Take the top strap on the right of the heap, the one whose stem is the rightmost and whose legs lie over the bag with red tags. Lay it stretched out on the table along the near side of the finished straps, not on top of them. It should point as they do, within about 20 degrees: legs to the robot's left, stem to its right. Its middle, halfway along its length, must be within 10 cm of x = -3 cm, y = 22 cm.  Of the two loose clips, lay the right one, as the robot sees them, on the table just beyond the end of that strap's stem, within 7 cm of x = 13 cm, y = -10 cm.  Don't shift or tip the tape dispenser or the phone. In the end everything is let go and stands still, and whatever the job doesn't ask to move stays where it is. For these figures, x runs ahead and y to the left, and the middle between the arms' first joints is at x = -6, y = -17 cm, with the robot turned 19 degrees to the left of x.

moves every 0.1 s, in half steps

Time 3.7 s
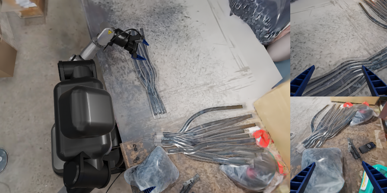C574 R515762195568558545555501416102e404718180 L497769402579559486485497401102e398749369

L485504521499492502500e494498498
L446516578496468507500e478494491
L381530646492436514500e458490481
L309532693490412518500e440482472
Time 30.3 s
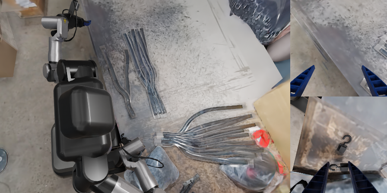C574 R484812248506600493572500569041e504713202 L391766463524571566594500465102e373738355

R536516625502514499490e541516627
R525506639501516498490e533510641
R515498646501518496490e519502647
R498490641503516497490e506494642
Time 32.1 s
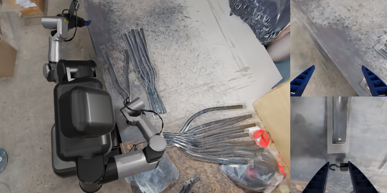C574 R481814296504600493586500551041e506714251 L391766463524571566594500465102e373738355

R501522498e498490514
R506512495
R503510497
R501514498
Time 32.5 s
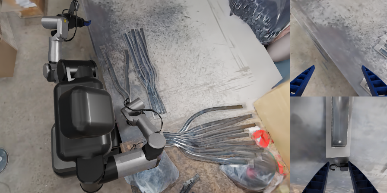C574 R482817296505600493586500551041e505713253 L391766463524571566594500465102e373738355

R501510496500502500520
R499504496500500500520
R501502498500500500514
hold
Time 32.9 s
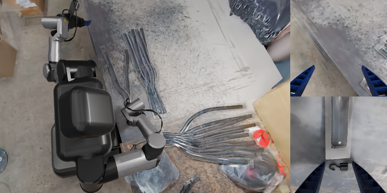C574 R482817296505600493586500551059e505714253 L391766463524571566594500465102e373738355

hold
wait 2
R501490498
R501478498
R501470502
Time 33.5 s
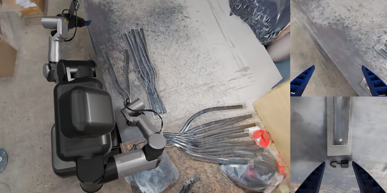C574 R482815295504600492586500551059e506713252 L391766463524571566594500465102e373738355

R501468504
R501470502
R501482502e504476507
R501492502e501482511
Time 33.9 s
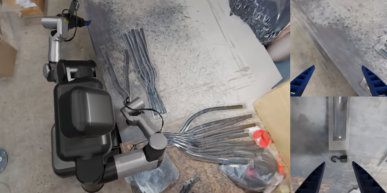C574 R482811295504600493586500550059e507709252 L391766463524571566594500465102e373738355

hold
hold
R492496506503502503500e502498492
R479482521516506515500e513496464
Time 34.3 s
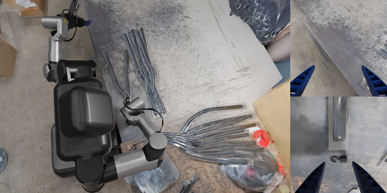C574 R481810296502600495587501550059e508708250 L391766463524571566594500465102e373738355

R467458540533512531500e525492424
R469426555547516537500e528486392
R481394565558518536500e522482371
R500368565564518532500e511476359
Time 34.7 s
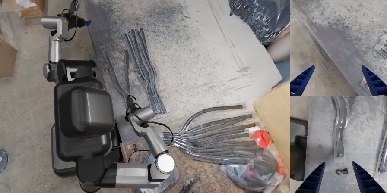C574 R475793309478592532591507542059e512705230 L391766463524571566594500465102e373738355

R516354553565518521500e497474362
R525358535557516513500e487472377
R520382516544510505500e482476405
R517426507525506501500e486484444
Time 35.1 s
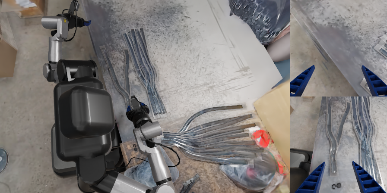C574 R479767315475573564594501535059e510700208 L391766463524571566594500465102e373738355

R506472502508502500500e494494479
R502492501
hold
hold
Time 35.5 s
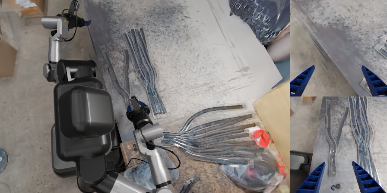C574 R479765315476571566594500534059e510699206 L391766463524571566594500465102e373738355

hold
hold
hold
hold
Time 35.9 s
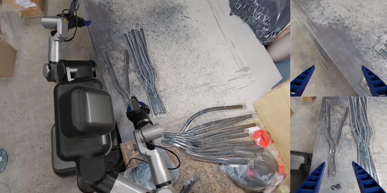C574 R479765315476571566594500534059e510699206 L391766463524571566594500465102e373738355

hold
hold
hold
hold
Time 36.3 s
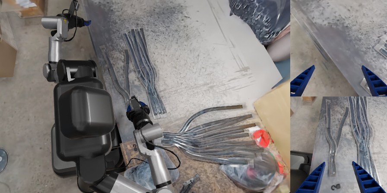C574 R479765315476571566594500534059e509699206 L391766463524571566594500465102e373738355

hold
hold
hold
hold
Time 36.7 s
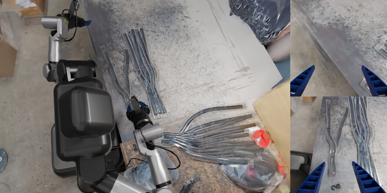C574 R479765315476571566594500534059e509699206 L391766463524571566594500465102e373738355

done
